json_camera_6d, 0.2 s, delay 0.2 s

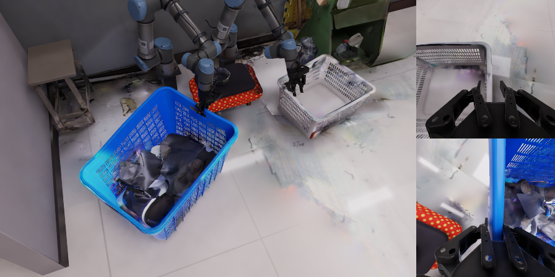R -22 -146 1681, -4 70 71, -61 54 -57, 26. L 543 -274 1816, 31 84 45, -85 46 -26, 49. Camera 1650, -1 -57 -82
{"right": {"position": [-0.022, -0.146, 1.681], "rotation": [0.788, 0.460, -0.409, -0.614, 0.545, -0.571], "gripper": 0.026}, "left": {"position": [0.543, -0.274, 1.816], "rotation": [0.426, 0.297, -0.854, -0.848, 0.459, -0.264], "gripper": 0.049}}

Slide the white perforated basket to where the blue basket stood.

{"right": {"position": [-0.037, -0.150, 1.680], "rotation": [0.800, 0.446, -0.401, -0.598, 0.548, -0.585], "gripper": 0.000}, "left": {"position": [0.543, -0.274, 1.816], "rotation": [0.425, 0.298, -0.855, -0.849, 0.457, -0.263], "gripper": 0.049}}
